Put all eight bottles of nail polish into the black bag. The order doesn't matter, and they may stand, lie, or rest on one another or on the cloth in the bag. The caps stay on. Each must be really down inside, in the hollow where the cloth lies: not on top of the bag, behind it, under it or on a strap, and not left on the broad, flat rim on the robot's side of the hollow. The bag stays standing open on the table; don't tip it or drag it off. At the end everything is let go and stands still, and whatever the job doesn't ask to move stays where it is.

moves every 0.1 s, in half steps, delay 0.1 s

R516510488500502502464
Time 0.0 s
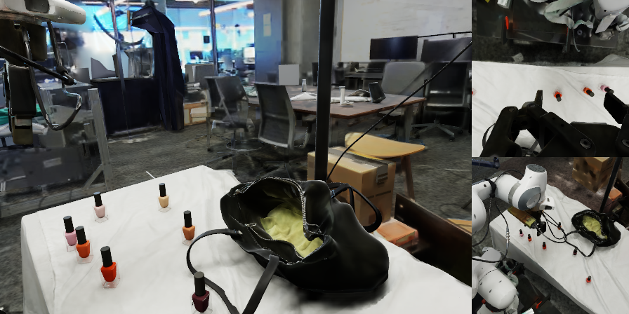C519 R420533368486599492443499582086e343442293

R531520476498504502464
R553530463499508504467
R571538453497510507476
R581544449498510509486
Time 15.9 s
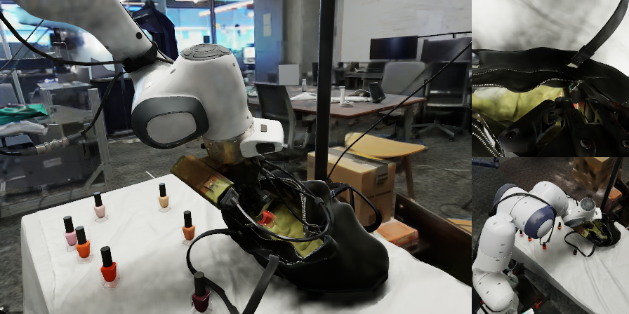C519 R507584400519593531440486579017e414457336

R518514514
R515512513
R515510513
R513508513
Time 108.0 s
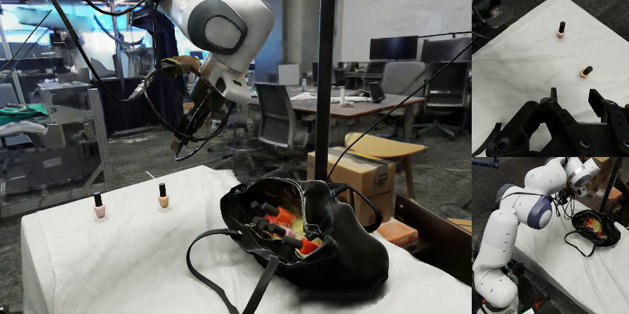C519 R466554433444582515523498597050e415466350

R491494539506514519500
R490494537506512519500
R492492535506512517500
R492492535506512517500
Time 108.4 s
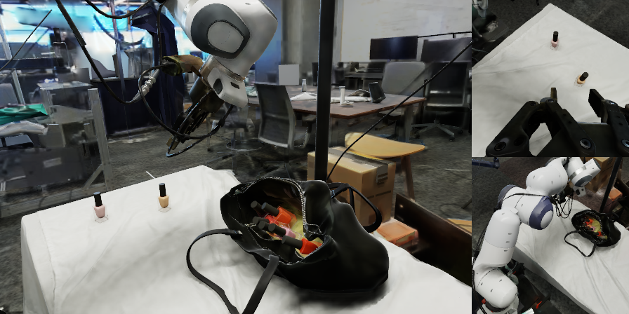C519 R464553436440578518529501596050e416468350

R495494532506510515500
R498498527507508513500
R503500524507506511500
R503500522508504508500
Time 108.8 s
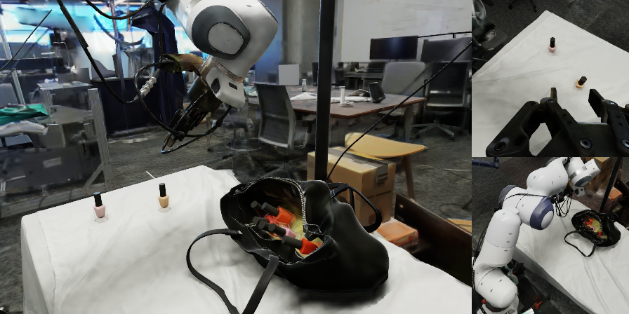C519 R463552437438576519532503595050e416468351

R505500521508504508500
R503500524508504506500
R504502518508502506500
R505502511
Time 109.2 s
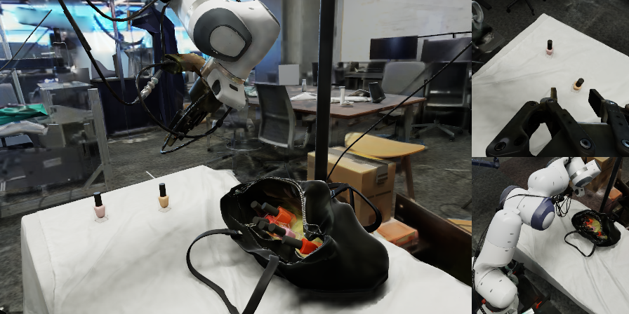C519 R463552439436574521533501594050e417469351

R503502505
hold
hold
hold
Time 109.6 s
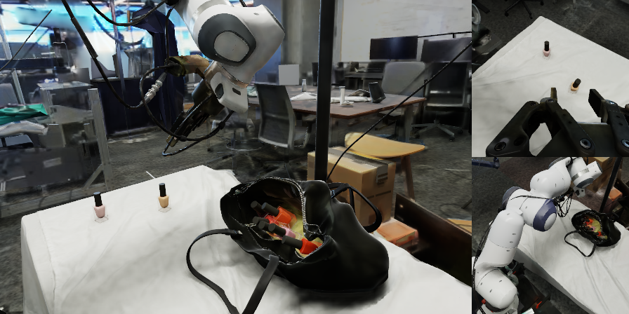C519 R464553440435572523534501594050e419471351

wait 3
R494518508499502496500
R487536515
R482560527497508495500
R480580537496512491500
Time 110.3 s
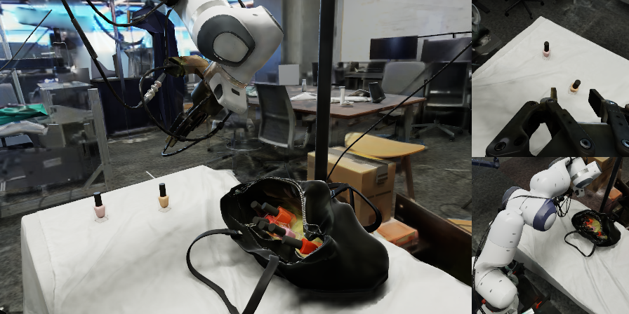C519 R463554441435572523534501594050e419471351

R479590542495516489500
R478592540495518489500
R480588537493520489500
R481582533493520489500
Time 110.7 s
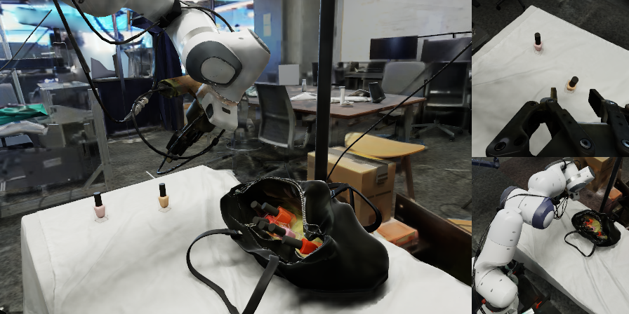C519 R459566447439575525538500592050e417473354

R487558524496518491500
R486550522496516491500
R488542521496514491500
R490540519496512493500
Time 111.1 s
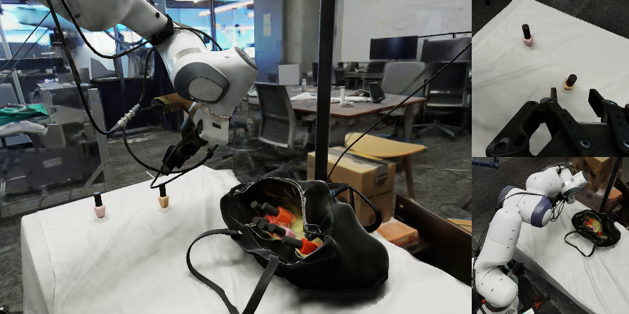C519 R457575451443578527544501590050e416474357

R490538519496512493500
R489534517497510495500
R491528514497508495500
R491524514499508494500
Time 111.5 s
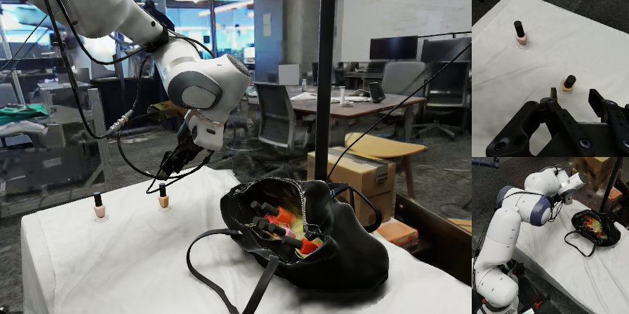C519 R455580454445579528546501589050e415474358

R493522514499508494500
R493520514499508494500
R492520512497508495500
R494518510497508497500
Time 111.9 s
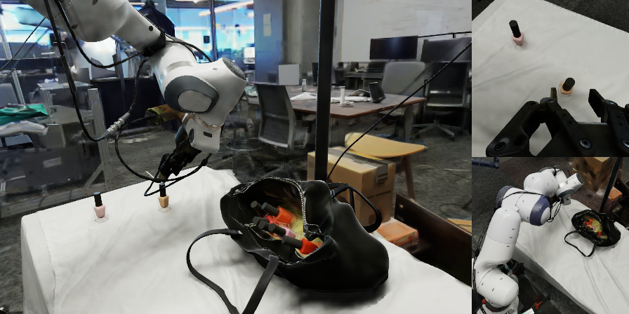C519 R454582456446579528547501588050e414475359

R497514507499506496500
R501512504499506496500
R502510502499506496500
R502510502499506496500
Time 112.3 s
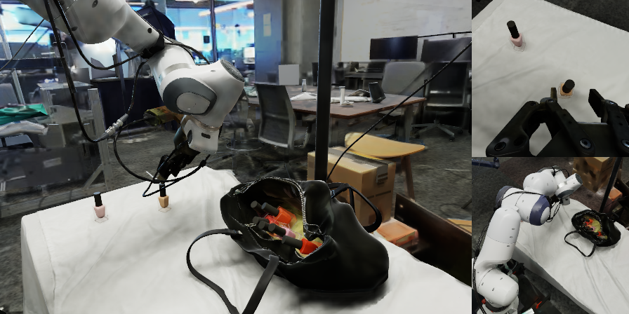C519 R453583456446579528548501588050e414475360

R502510502499506496500
R500508502
R498504500
hold
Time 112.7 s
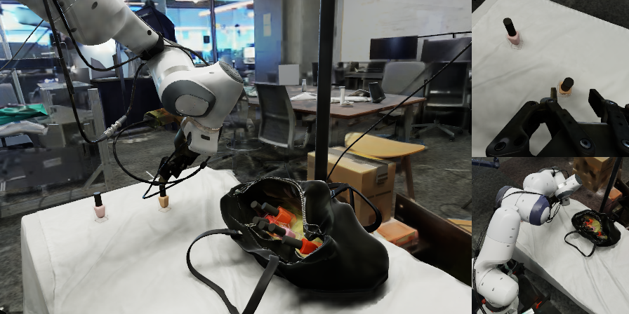C519 R453584457448580529550500587050e414475360

R498496498
R500494498
R499494496
R499494496
R499496496
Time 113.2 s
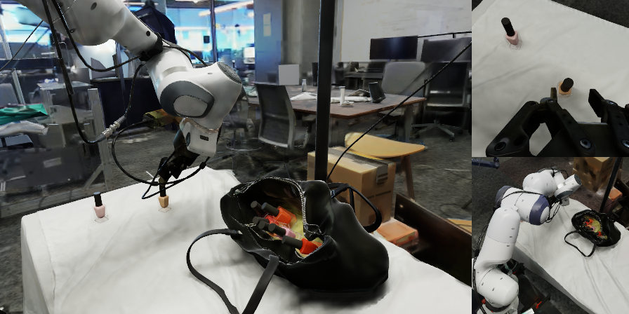C519 R453584457448580530550500586050e413475360

R499496496
hold
hold
hold
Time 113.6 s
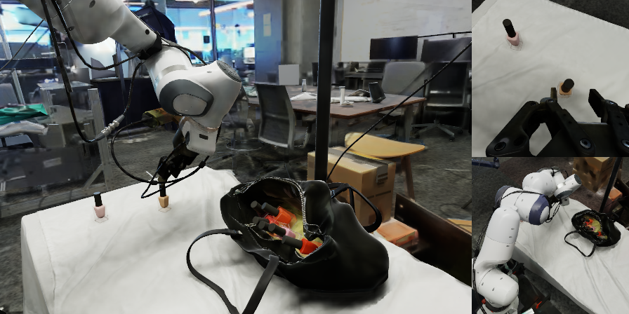C519 R453584457448580530550500586050e413475360

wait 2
R493516506
R486528511
R484530512
R483534516
R484534518
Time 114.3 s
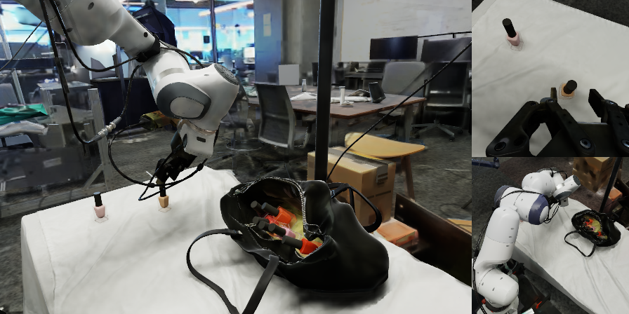C519 R451586457448581529551501586050e413475360

R486534518
R488534517
R491528516
R491526516502498500488
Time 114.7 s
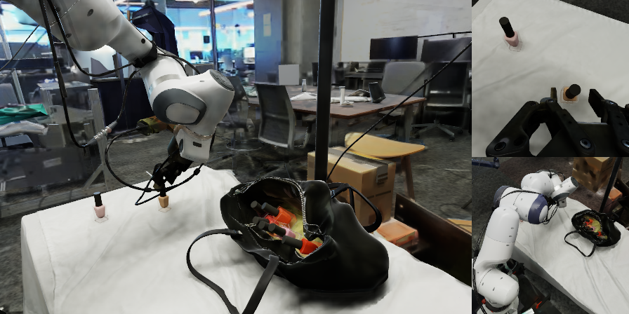C519 R449589457449581529551501586050e412476361

R491524516502498500488
R489526517502498500490
R489526517
R493522516
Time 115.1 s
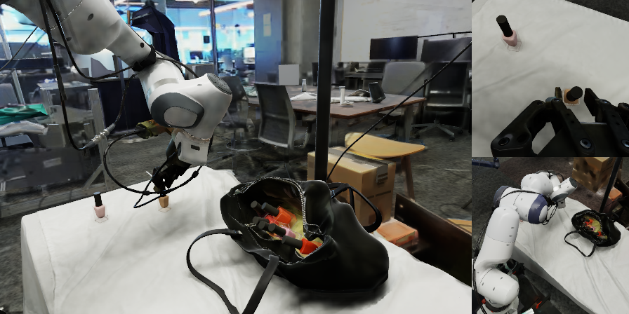C519 R448591458449581529551501586038e412476362

R497518515
R499514513
R499510513
R499510513
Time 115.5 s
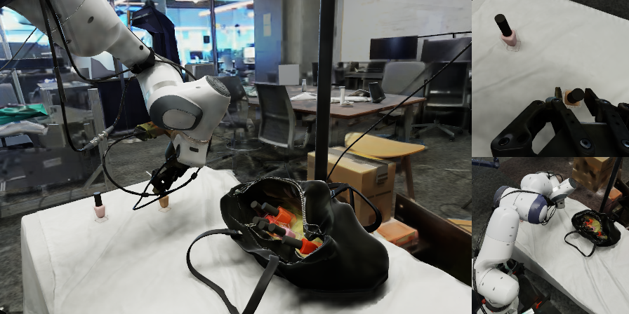C519 R447592458449581529551502586038e412477363

R499510513
R501510512
R502508510
R506504509
R506502507
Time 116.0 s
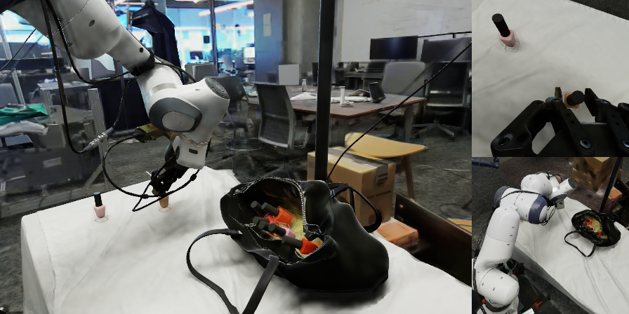C519 R447593459449581529551501586038e412478363

R505498503
hold
hold
R499498496
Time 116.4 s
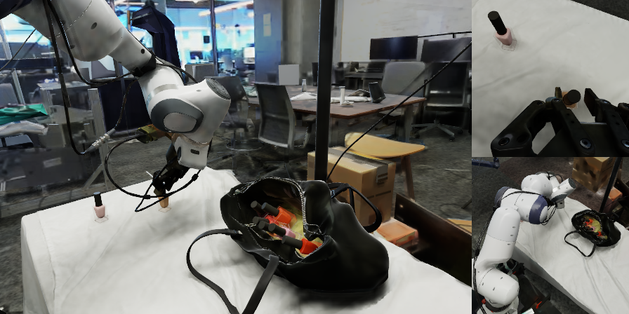C519 R447594460449581529550500586038e412479364

R497498497
R497498497
R495498497
R495498497
R497498497
R497498497
R497500497
R497500497500498502462
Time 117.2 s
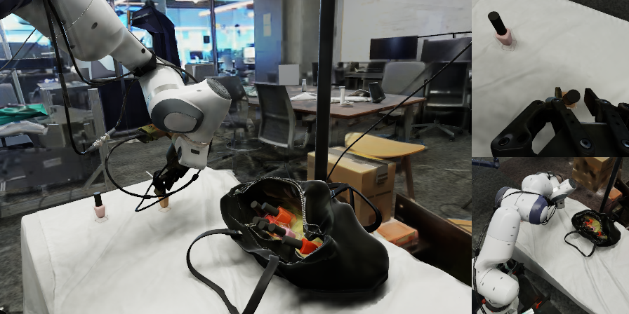C519 R447594460449581530550500586038e413479363

R499500496500500500462
R500500498500500500465
R500500498500500500474
R498500498500500500483
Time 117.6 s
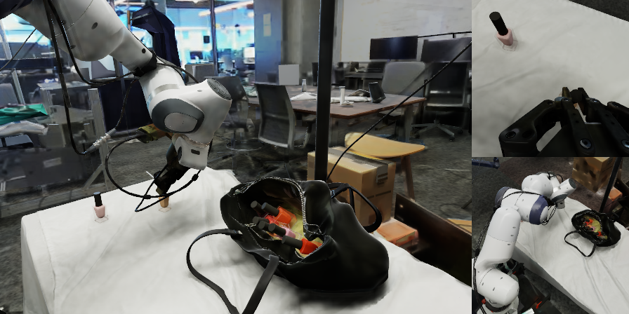C519 R447594460449581529550500587017e413479363

R498500498500500500483
R498500498500500500483
R500500498
R500500498
R500500498
R500500498
R503482493
R506466488
R518446471501494494490
R529428454501488487490
R539424436499482480490
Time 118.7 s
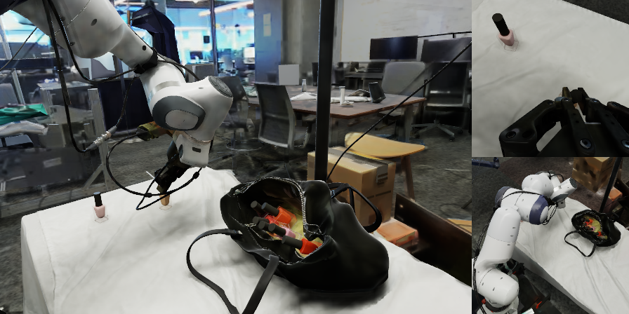C519 R449591459449580530549499587017e413477362

R541426421496478474490
R542434414496476472490
R541442412497474470490
R541448411496472466490
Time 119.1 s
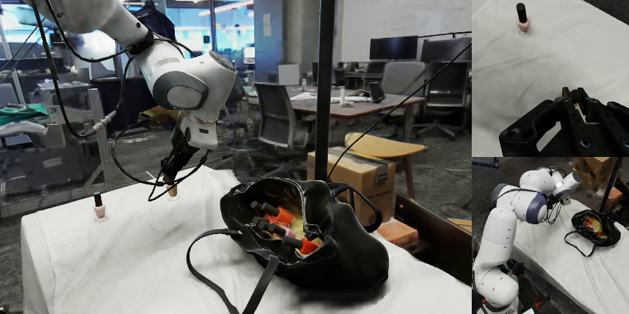C519 R455581451455585526540493591017e410469357

R545452410498470464490
R547454411499470461490
R550454413499470459490
R550456413500468457490
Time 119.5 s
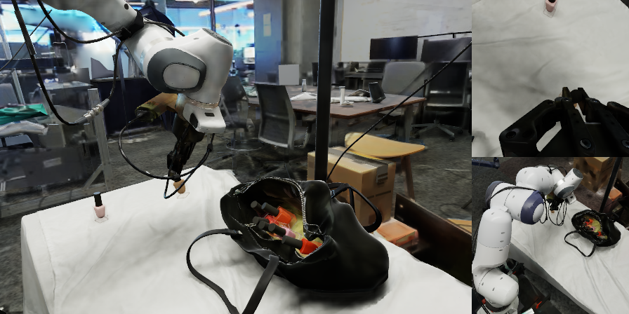C519 R462575439465591520524488596017e407461351

R550456413500466455490
R548456413500466455490
R546456414502466454490
R546458414502464454490
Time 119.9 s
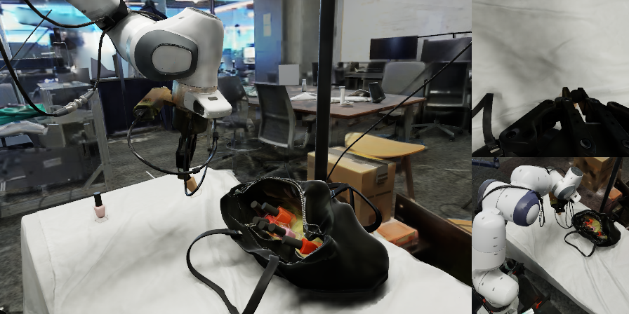C519 R470570427480597516505485599017e402454345

R548458413502464454490
R550460415502464454490
R551460417502466454490
R553460418502466456490
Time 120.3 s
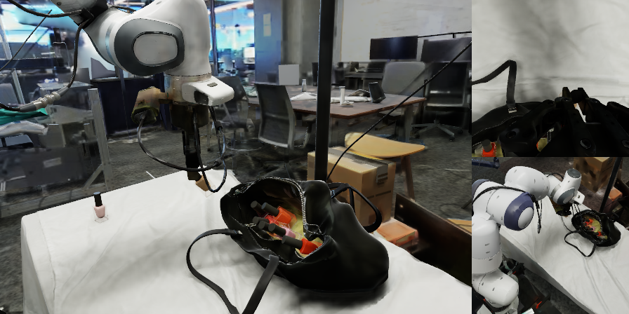C519 R477566415497599515484485598017e397448338

R555460420502466456490
R563462424503466458490
R567464427501468461490
R571470432502470463490
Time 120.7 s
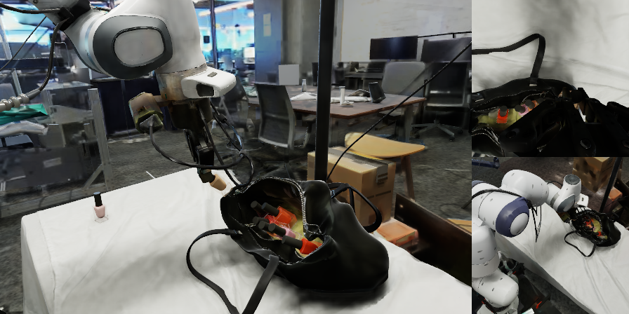C519 R485563403513598517466489593017e393444331

R572474438502472465490
R556478458502478471490
R550482468500482475490
R546484475501484479490
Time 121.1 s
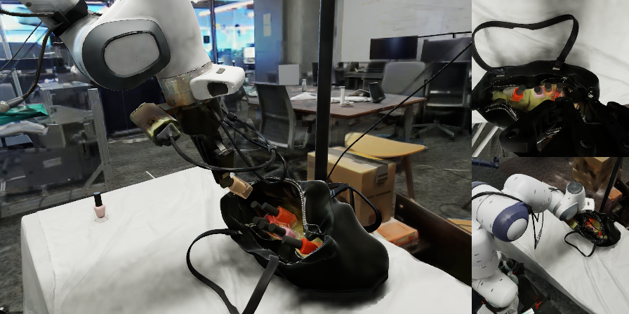C519 R494562393524595519454494589017e393443328

R546484479502486481490
R545486481502488483490
R542488486503490485490
R537490493503492487490
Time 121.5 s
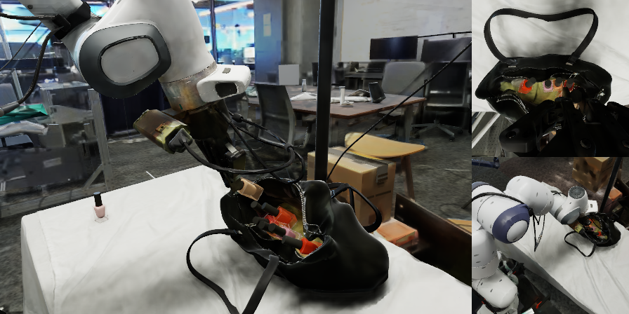C519 R499562389529594520448497586017e394443327

R534492498503494487490
R533494503503494487490
R531494503504494489490
R531494503504494489490
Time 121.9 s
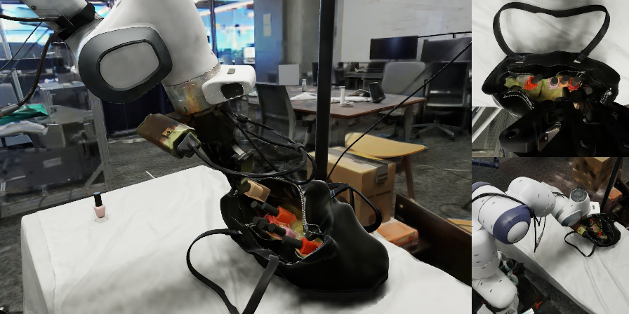C519 R501562386531593522446498584017e394443326

R531494503502496489490
R528492506502498491490
R523490511502498491490
R522488514502498491490
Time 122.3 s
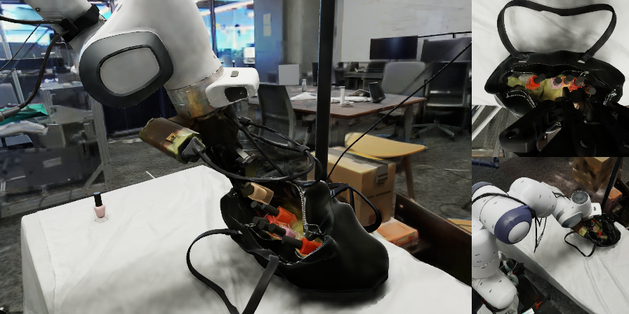C519 R503563385531592522445499583017e395444327

R522488514502498491490
R522488514502498491490
R517490511503498493490
R514494509
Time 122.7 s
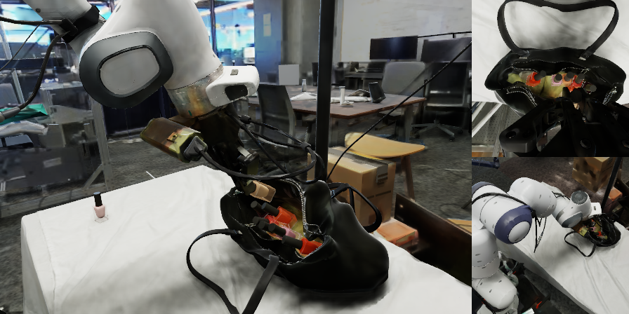C519 R504562386534591523444500583017e395444327

R510496506
R507498503
hold
hold
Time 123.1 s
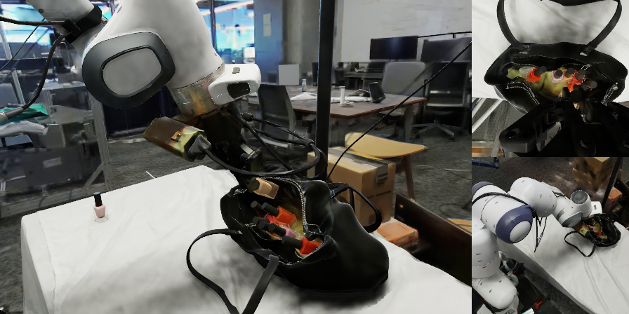C519 R505561386535591524444500583017e396444327

hold
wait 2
R499520506498500502490
R501538514497500505490
R509560522494502508490
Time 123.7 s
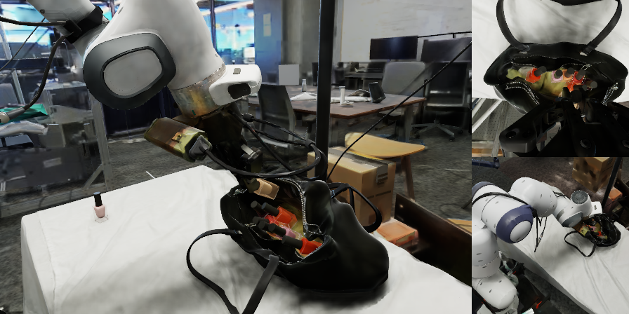C519 R505562387534591523444500583017e397445328

R517572531492502510490
R528574533494504510490
R534568533494504510490
R527548527495504507490
